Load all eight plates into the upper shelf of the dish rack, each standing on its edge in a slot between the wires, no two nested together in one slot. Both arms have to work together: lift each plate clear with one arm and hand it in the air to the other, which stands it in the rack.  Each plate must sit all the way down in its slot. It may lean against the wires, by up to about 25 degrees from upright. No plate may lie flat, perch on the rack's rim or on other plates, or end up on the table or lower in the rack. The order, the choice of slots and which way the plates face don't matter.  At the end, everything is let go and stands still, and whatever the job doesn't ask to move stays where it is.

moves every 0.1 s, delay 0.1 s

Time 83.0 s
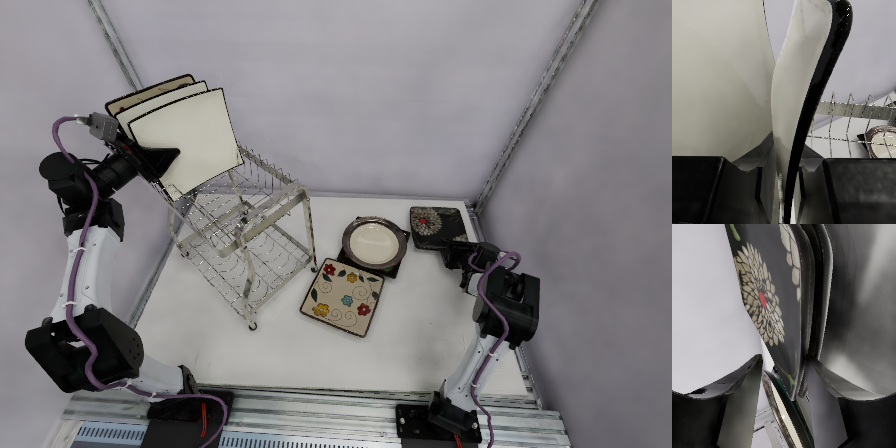C551 R600707399496549587497587451036 L412605394557487581582503443012

R500500502501501500464 L499504502
R500500501501501500464 L499504502
R500497502501501500476 L499504502
R501491503503501499495 L499503502
R502488504504501499495 L499503502
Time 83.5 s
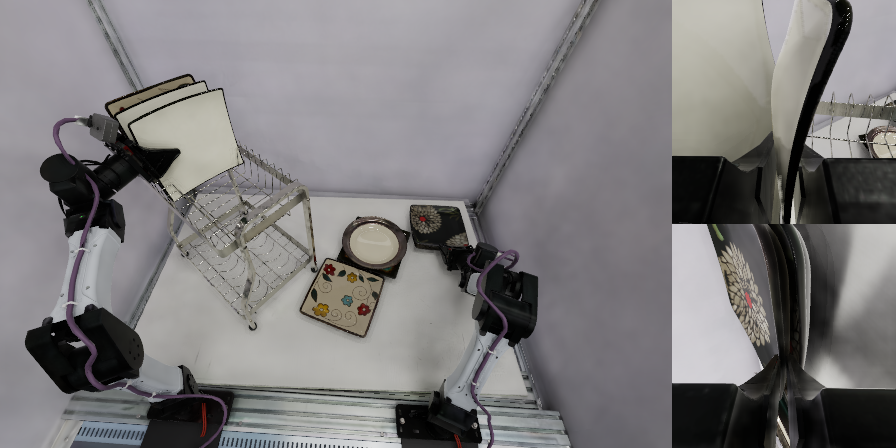C551 R599710399497552586497586448005 L412605394557486581582504443012

R502488504504500499495 L499503502
R501488503504500499495 L499503502
R501489503504500499495 L499503502
R501489503504500499495 L499503502
R501489503504500499495 L499503502
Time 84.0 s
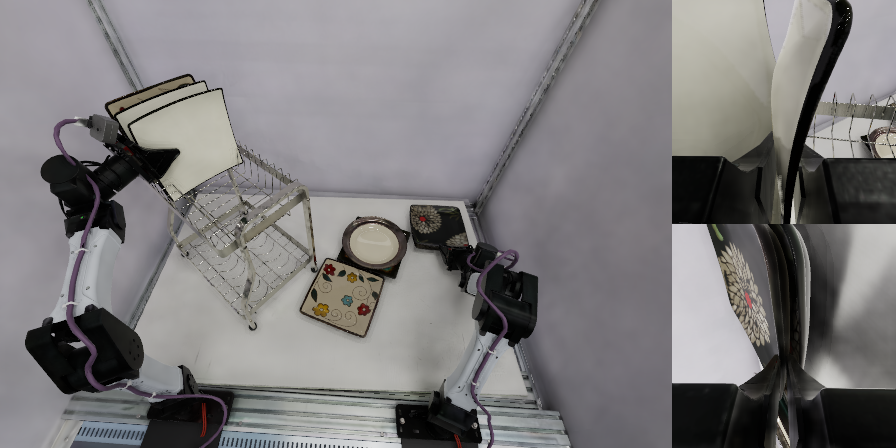C551 R599710399497552586497585448005 L411605394557486581582505443012

R501489503504500499495 L500503501
R501490503504500499495 L500503501
R502490503504500499495 L500503501
R502490503503500499495 L499503501
R501490503503500499495 L499503501
R501491503503500500495 L500503501
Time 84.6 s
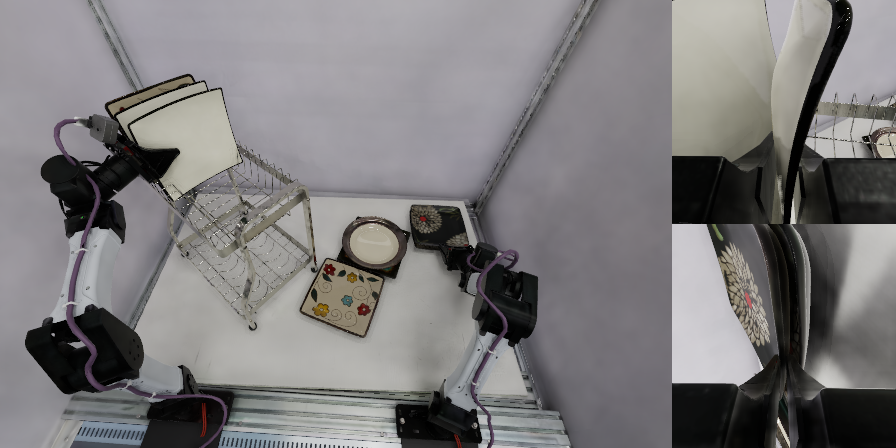C551 R600710399497552586497586448005 L411605394556485581582505444012

R501491503503500500495 L500503501
R501491502503500500495 L500503501
R500492502503500499495 L499503501
R500493502 L500502501
R500494501 L500503501
R500496500 L500502501
